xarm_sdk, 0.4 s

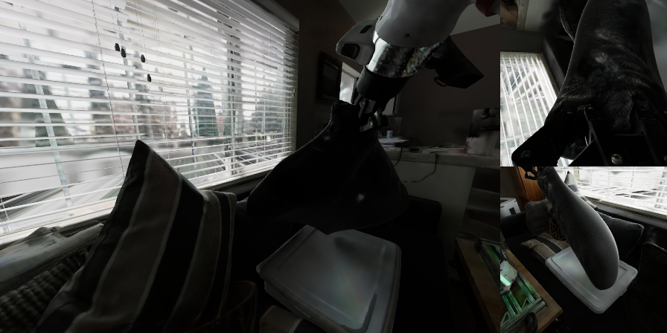R 394 115 375, 39 -71 -59, -38 46 -80, 33. Camera 291 625 371, 66 -72 -21, -74 -67 -3
arm.set_servo_cartesian([393.5, 115.1, 375.4, -126.4, -5.4, -147.2])
arm.set_gripper_position(323)

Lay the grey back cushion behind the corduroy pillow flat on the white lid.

arm.set_servo_cartesian([346.1, 141.8, 327.7, -120.2, -6.9, -151.0])
arm.set_gripper_position(0)
